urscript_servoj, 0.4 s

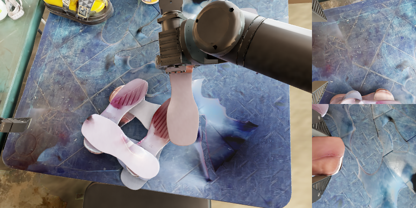R joints -79 -52 92 -106 -137 30 -62, 475 -167 103, 30 4 -95, 9 -100 -1, 74. L joints -72 92 -76 -137 123 57 41, 315 267 150, 28 -12 -95, -42 -91 -1, 108. Camera 158 -195 703, 31 14 -94, 4 -99 -14
servoj([-1.3752, -0.9076, 1.6107, -1.8484, -2.3865, 0.5200, -1.0747]) # right
rq_move(80) # right
servoj([-1.2540, 1.6102, -1.3190, -2.3890, 2.1503, 1.0026, 0.7223]) # left
rq_move(0) # left

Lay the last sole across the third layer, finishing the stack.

servoj([-1.3871, -0.8516, 1.6023, -1.8442, -2.3127, 0.6643, -0.9885]) # right
rq_move(177) # right
